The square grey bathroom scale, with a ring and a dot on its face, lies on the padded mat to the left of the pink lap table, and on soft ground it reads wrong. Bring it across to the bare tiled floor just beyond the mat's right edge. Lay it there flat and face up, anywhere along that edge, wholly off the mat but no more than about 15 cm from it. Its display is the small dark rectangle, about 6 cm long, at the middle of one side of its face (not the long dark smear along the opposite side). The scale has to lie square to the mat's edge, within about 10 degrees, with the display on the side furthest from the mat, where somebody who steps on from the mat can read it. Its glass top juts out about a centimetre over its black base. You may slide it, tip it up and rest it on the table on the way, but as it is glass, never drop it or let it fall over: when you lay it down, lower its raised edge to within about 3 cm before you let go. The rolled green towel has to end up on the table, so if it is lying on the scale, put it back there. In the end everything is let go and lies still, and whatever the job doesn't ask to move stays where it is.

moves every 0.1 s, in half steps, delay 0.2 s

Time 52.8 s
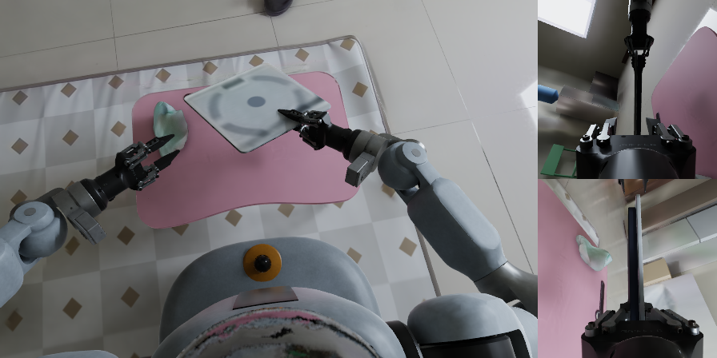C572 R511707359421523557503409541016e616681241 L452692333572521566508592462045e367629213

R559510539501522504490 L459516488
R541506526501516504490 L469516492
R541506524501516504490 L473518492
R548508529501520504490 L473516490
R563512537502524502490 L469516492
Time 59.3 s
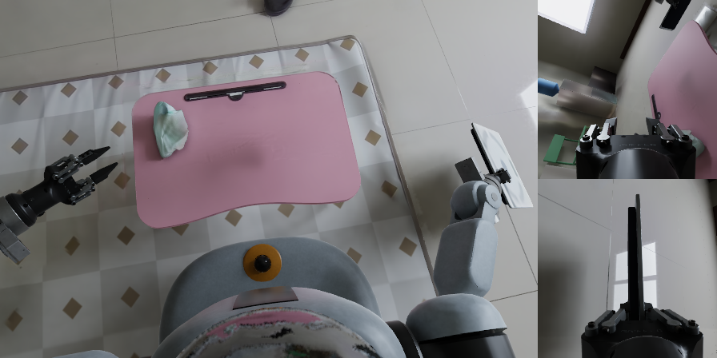C572 R665767343562564544566426515016e584701228 L423689325571523566507592460045e367616205

R516488502500506502490
R511486506e486506514
R507488507e486506510
R505490507
R505490507
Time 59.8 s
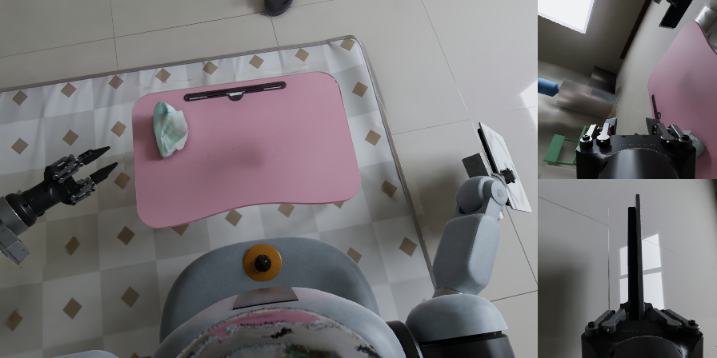C572 R667767342562567540569429512016e581702231 L423689325571523566507592460045e367616205

R505490507
R503492505
R501494504
R501494504
R501494504
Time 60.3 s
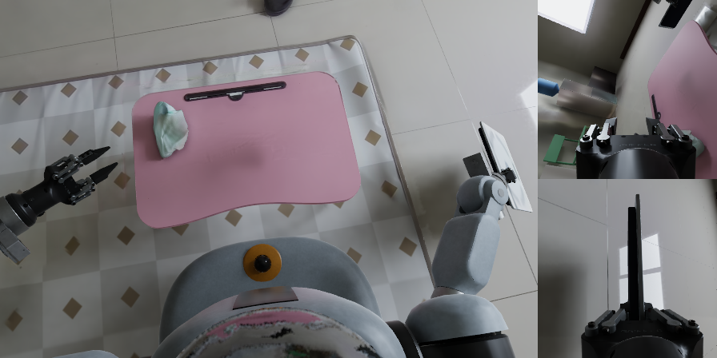C572 R668766342562567541569429512016e581702231 L423689325571523566507592460045e367616205

R502496502
hold
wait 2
R500524500
R500546500
R497568495
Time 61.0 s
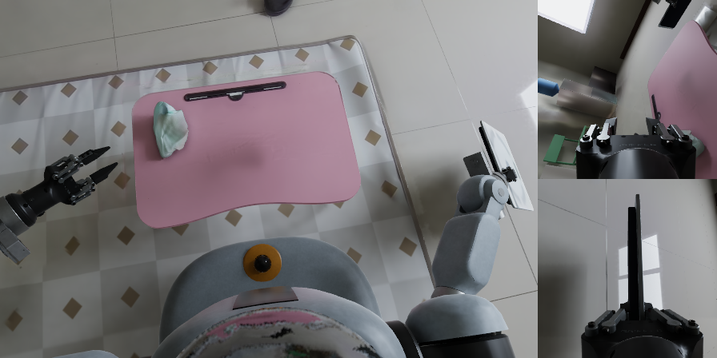C572 R668766343563566542568428512016e580702232 L423689325571523566507592460045e367616205

R495576491
R497564492
R499550494e485504522
R501538496e485504520
R498532498
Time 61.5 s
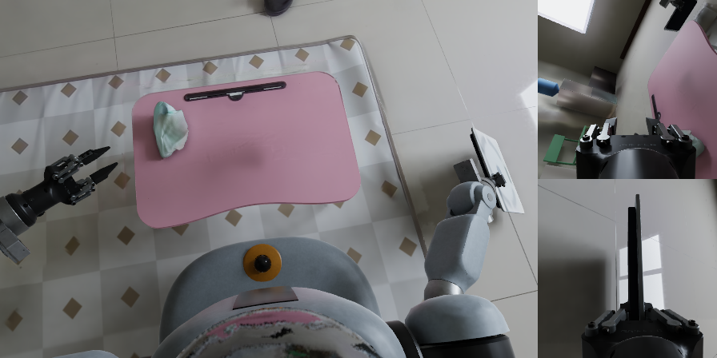C572 R668780343563566541568428512016e578703236 L423689325571523566507592460045e367616205

R499522496500502500514
R499514496
R499510496
R495516493499500504495
R483530490
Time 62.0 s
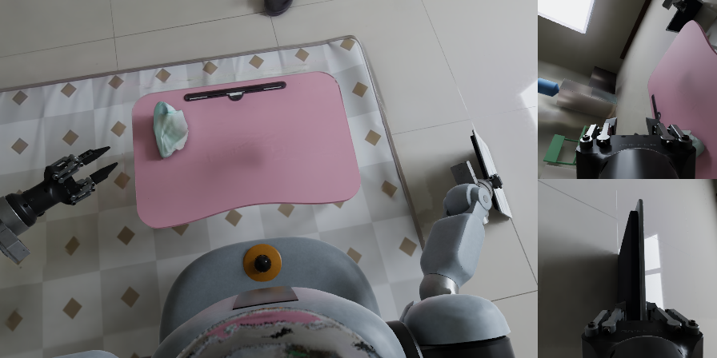C572 R669782344564565542567427511029e576704239 L423689325571524566507592460045e367616205

R474544486497500504504
R458564480495502503509
R451580477495502505508
R449590475495500505509
R455590474495500505506
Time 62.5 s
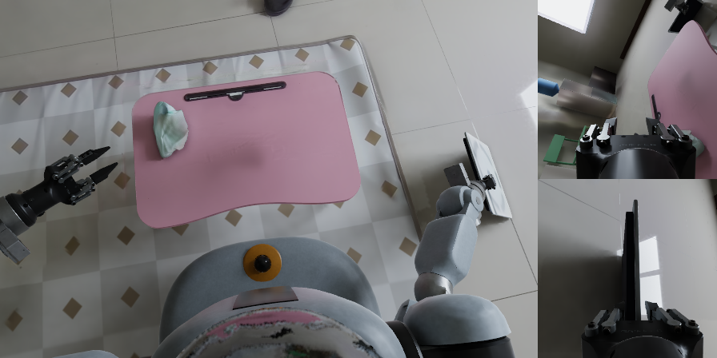C572 R664789344564564543567426511033e574704241 L423689325571524566507592460045e367616205

R458588472495502505509
R459582474495502505506
R467576477495502505508e509496519
R471572478495502505506e515494522
R475564480495500503507
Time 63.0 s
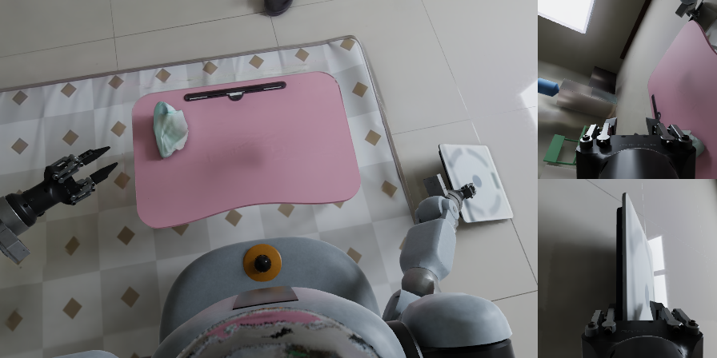C572 R657804341564564542568427510046e571704245 L423689325571524566507592460045e367616205

R475560478495500503505
R468542471
R461528464495500503500
R453522461
R455522459
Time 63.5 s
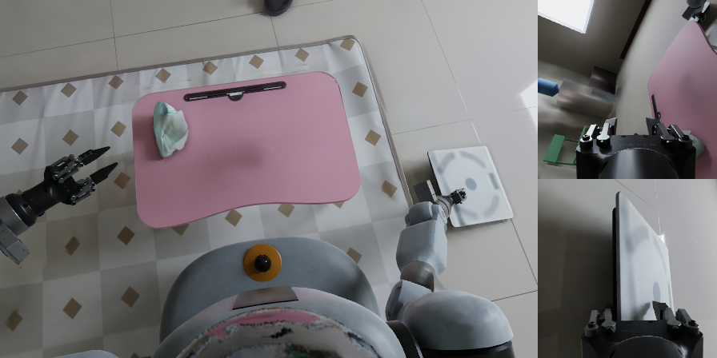C572 R652811340564564543567427511053e572704248 L423689325571524566507592460045e367616205

R457520460e492504456
R457518460e494504455
R455512459
R456508457
R461490462
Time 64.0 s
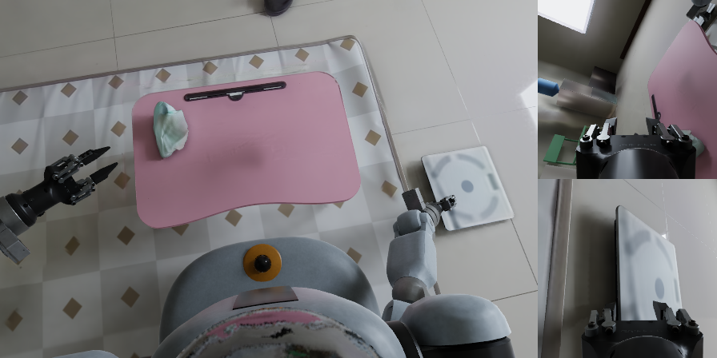C572 R644811334563564543567427511054e568705238 L423689325571524566507592460045e367616205

R469476465
R474448472e509492424
R470438470495502505500e518488418
R471426474
R471424476
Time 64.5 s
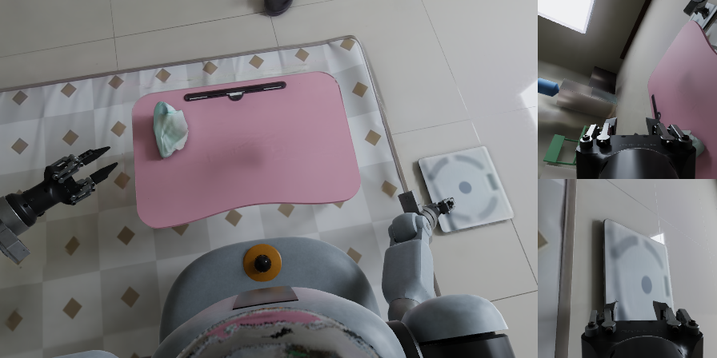C572 R639798330564564542567426510054e567705225 L423689325571524566507592460045e367616205

R475444474
R477462477
R481494475495500505500
R485514480495500505500
R489528478495500505500
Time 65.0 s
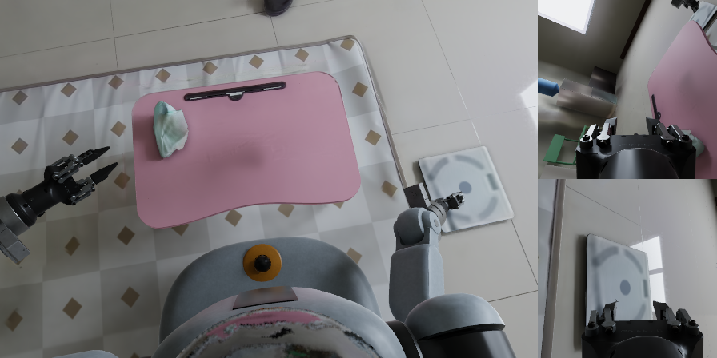C572 R637780329564564543567426510054e569702214 L423689325571524566507592460045e367616205

R489526478495500505500
R489528478493502505500
R489528478493502505500
R490520486
R493512491
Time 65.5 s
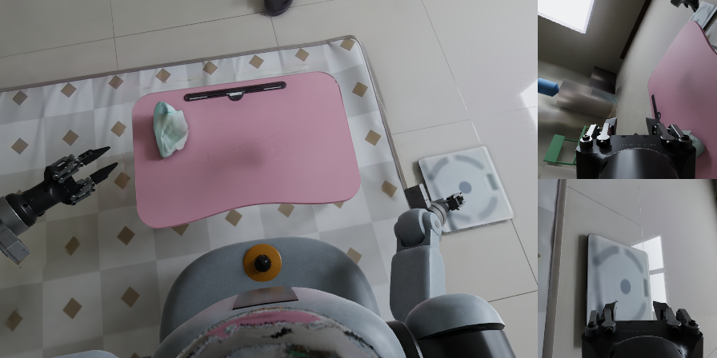C572 R636781327563565542568427511054e569702213 L423689325571524566507592460045e367616205

R497508494
R499506496
hold
hold
hold
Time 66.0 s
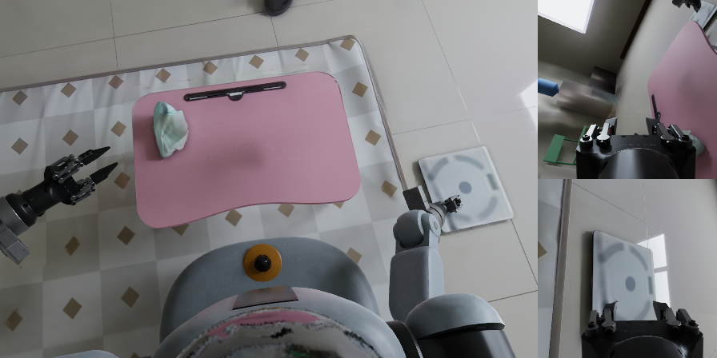C572 R635783327563566541568428512054e569702213 L423689325571524566507592460045e367616205

hold
hold
hold
hold
hold
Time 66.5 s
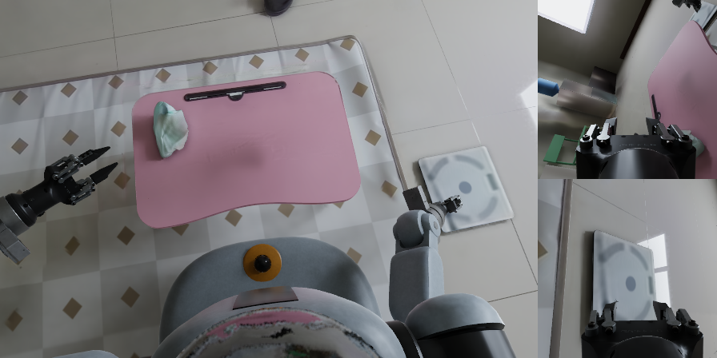C572 R635783326563566541568428512054e569702213 L423689325571524566507592460045e367616205

hold
hold
hold
hold
hold
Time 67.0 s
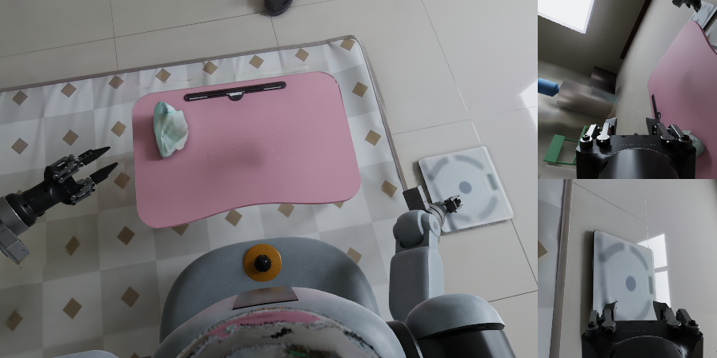C572 R635783326563566541568428512054e569702213 L423689325571524566507592460045e367616205

hold
hold
hold
hold
hold
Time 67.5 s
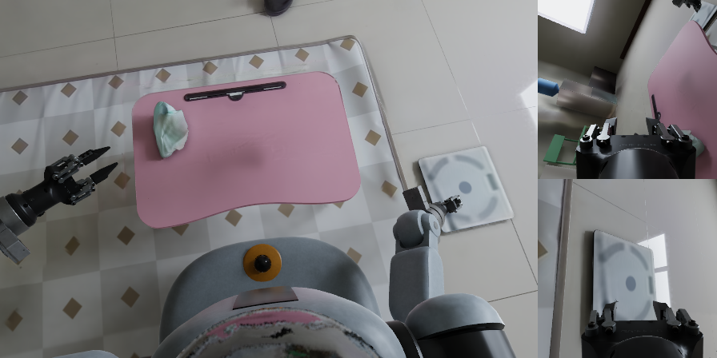C572 R635783326563566541568428512054e569702213 L423689325571524566507592460045e367616205

done
